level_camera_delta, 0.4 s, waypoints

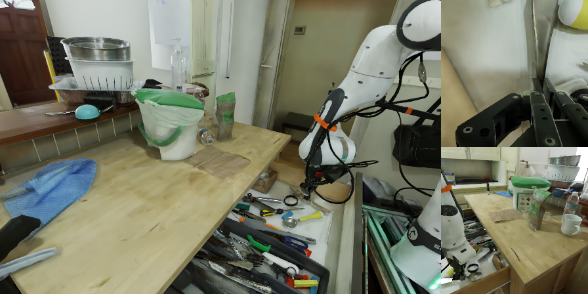R 407 582 725, 1 100 -2, -80 0 -60, 9. Camera 423, 3 45 89, 100 -6 0

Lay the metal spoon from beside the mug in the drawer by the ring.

R498503510502498501491
